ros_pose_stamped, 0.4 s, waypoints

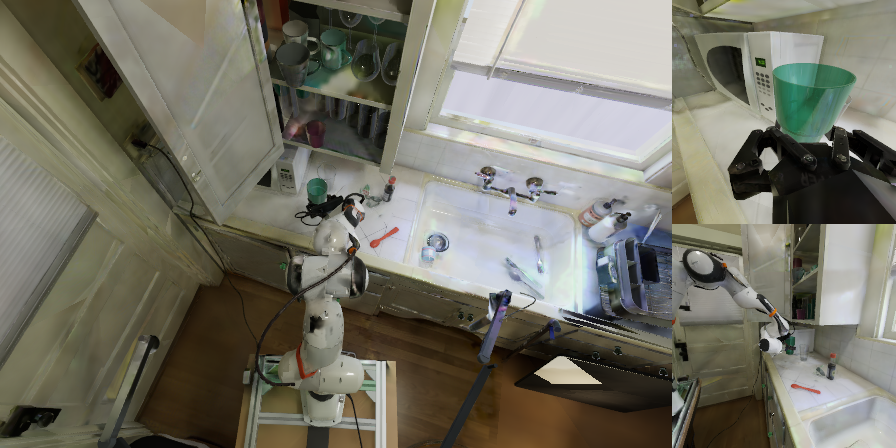R 721 39 137, 85 43 -30, 44 -90 -3, 73. Camera -95 -33 1493, 45 -1 -89, 0 -100 1
pose: {position: {x: 0.7214, y: 0.0388, z: 0.1372}, orientation: {x: -0.787, y: -0.174, z: -0.573, w: 0.144}}
gripper: {position: 0.0726}

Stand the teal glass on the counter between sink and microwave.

pose: {position: {x: 0.7268, y: 0.0320, z: 0.0635}, orientation: {x: -0.791, y: -0.175, z: -0.572, w: 0.128}}
gripper: {position: 0.0324}
